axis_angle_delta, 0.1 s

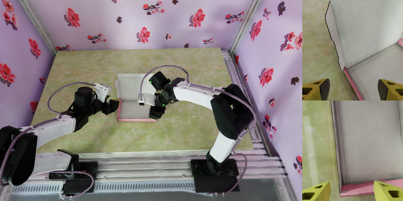R 260 -38 78, 8 42 -90, 99 -11 3, 47. L 312 149 115, 70 -51 -50, -56 -83 6, 56. Camera -181 -34 848, 54 0 -84, -2 -100 -1

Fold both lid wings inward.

right position: -1.9 -0.1 -1.3; rotation: -0.15 0.73 0.67 6.0; gripper: 4.6
left position: 3.2 0.4 2.2; rotation: -0.41 -0.52 0.75 17.4; gripper: 5.7
